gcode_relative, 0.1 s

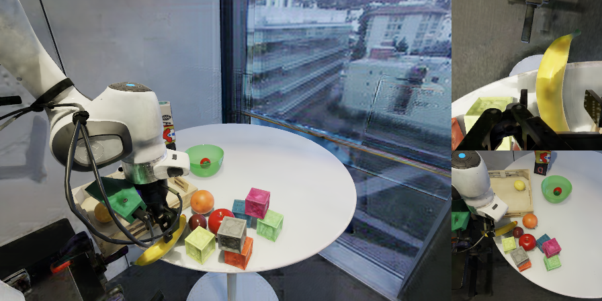R 337 -87 72, -2 -1 -100, -17 98 -1, 64. Camera 182 -487 510, 60 63 -48, 72 -69 -1

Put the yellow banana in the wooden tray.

G4 P0
